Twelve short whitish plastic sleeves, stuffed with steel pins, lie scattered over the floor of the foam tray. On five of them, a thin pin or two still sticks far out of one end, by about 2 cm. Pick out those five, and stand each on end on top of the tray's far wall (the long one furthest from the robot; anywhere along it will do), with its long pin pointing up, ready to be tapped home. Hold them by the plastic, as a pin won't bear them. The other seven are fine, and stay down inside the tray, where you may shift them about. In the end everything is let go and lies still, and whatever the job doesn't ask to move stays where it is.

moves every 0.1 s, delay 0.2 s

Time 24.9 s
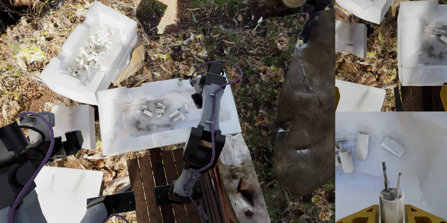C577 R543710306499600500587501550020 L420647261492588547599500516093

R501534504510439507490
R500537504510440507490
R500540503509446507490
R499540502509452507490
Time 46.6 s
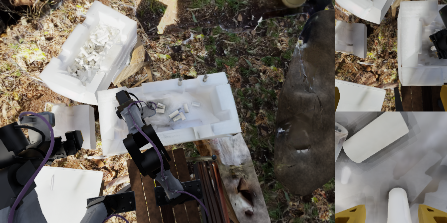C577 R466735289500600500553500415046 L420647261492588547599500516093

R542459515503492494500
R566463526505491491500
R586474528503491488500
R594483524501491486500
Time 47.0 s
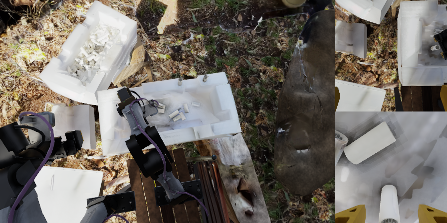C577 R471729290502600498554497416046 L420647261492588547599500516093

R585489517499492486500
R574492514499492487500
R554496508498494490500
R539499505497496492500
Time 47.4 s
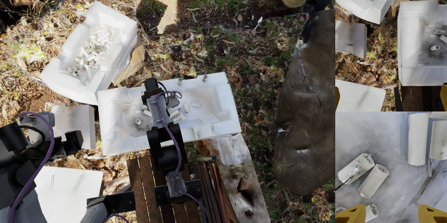C577 R498727299510599500554494416046 L420647261492588547599500516093

R523500502498496494500
R514500500497496494500
R510500497497496495500
R509500497497497495500
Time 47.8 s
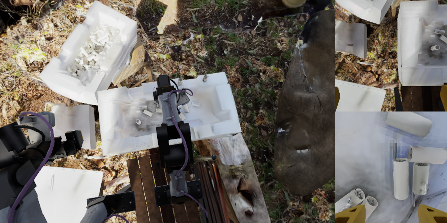C577 R508726301514599500554492416046 L420647261492588547599500516093

R509500497497497495500
R509500497497497495500
R508500497498497496500
R506499498498498497500
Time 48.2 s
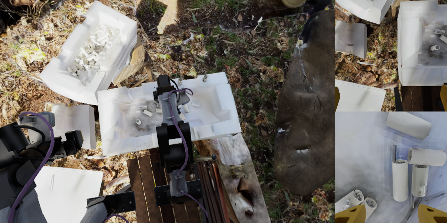C577 R508727301515599500555491417046 L420647261492588547599500516093

R504499498
R502499499
hold
hold
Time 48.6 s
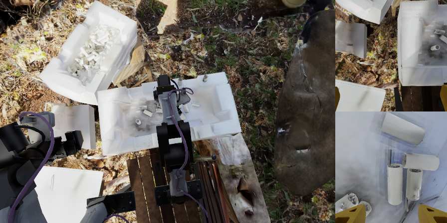C577 R510726301518598498556488418046 L420647261492588547599500516093

hold
hold
R499501500500501501481
R499501500501501501481
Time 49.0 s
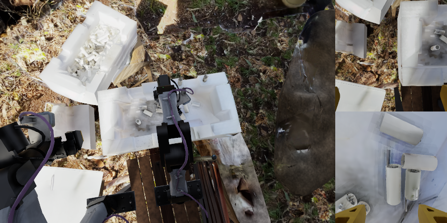C577 R510726300519598498556487418046 L420647261492588547599500516093

R499500500501501501489
hold
hold
hold
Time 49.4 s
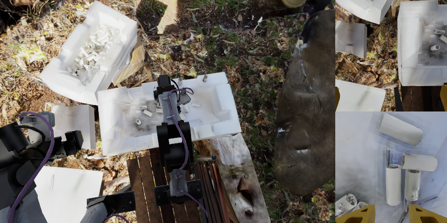C577 R510727300519598498556487418028 L420647261492588547599500516093

R502511500501500500500
R505520500
R505520500
R504524501
R501523503
R500523503
R500519502
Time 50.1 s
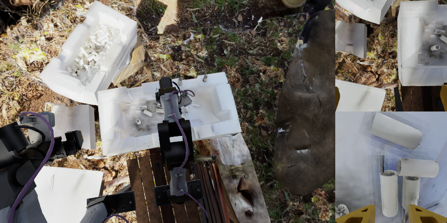C577 R512731299519598497555487418028 L420647261492588547599500516093

R499512505
R498507507
R496506509
R495505510
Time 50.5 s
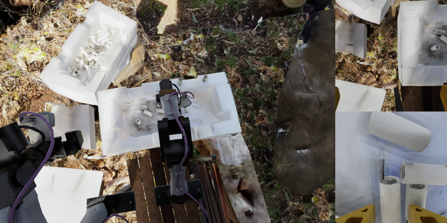C577 R512736299519598497555487418028 L420647261492588547599500516093

R495505512505498502500
R494505513508498503500
R493506512510499510500
R492507510511499517500
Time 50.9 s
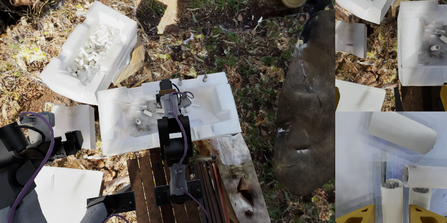C577 R512737300519598497555487418028 L420647261492588547599500516093

R492503510510498523500
R491499511510497527500
R491498511508497520500
R491497510507496513500
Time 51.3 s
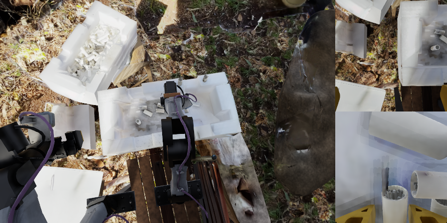C577 R511740300505600502555499416027 L420647261492588547599500516093

R491497508506496507500
R493498508506496504500
R493498508506497504500
R493498508506497504500
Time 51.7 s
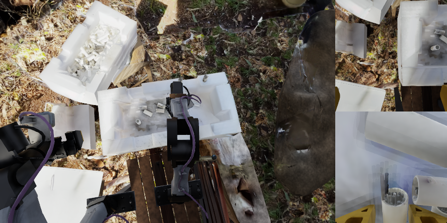C577 R511740300495600503555505417027 L420647261492588547599500516093

R493498508505498504500
R493498508505499504500
R494498507504499503500
R496498506503499502500
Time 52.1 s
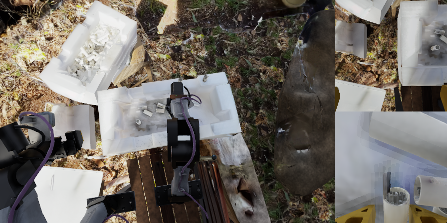C577 R511740301493600505556508418027 L420647261492588547599500516093

R497499505
R498499503
hold
R502500496498501498500
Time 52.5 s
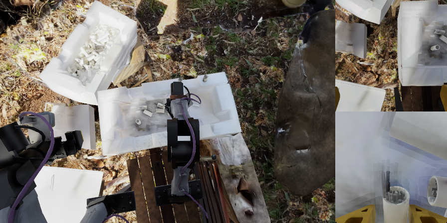C577 R509740303490599509556513418027 L420647261492588547599500516093

R503500496498501498500
R503500496498501498500
R503500497
R502500497
R502500497
R502500497
R502500498
R502500498498501499472
R502500498499500499472
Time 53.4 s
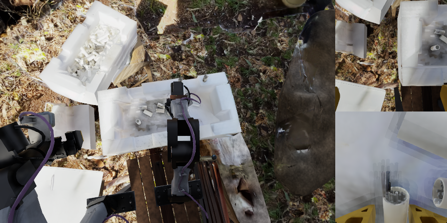C577 R509739304490599510556514419027 L420647261492588547599500516093

R501499498499500499480
R501499498499500499480
R501499498499500499480
R501500498
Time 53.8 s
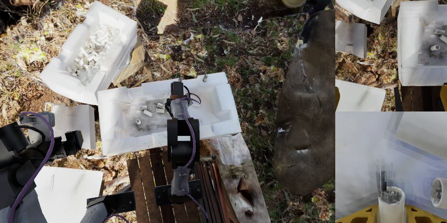C577 R509739303490599509556514419020 L420647261492588547599500516093

R501500498
R502490504502500499490
R502480509506500498490
R504457515514497495490
R503436523522493492490
R496417528532486484490
R489411531538478477490
R478415535542475470490
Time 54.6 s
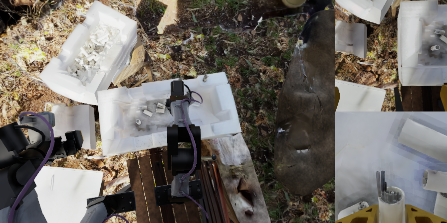C577 R512729305496598518559517421020 L420647261492588547599500516093

R474416544546476467490
R470419550550480466490
R467418552553483467490
R466423549554489470490
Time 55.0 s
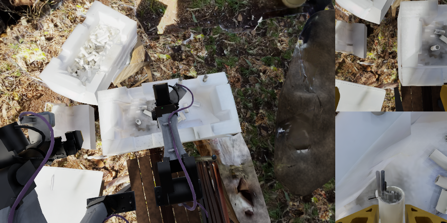C577 R504707309513586550581520445020 L420647261492588547599500516093

R465424546555493473490
R467432540553498477490
R468442534550502481490
R471464525544506485490
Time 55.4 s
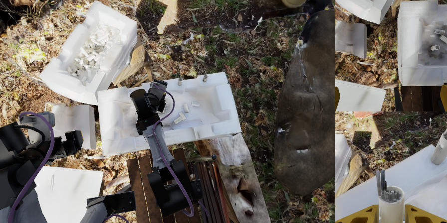C577 R492694318523554581594509467020 L420647261492588547599500516093

R472478517540508488490
R475493510534508492490
R478505506530507496490
R485509504523505500490
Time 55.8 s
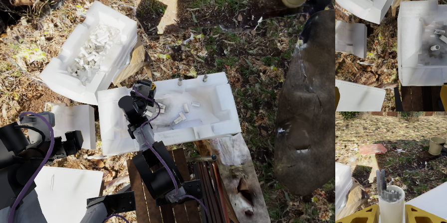C577 R483693325531522592595498469020 L420647261492588547599500516093

R490504504518502503490
R493496505514500505490
R493502504509499503490
R493502503506498502490
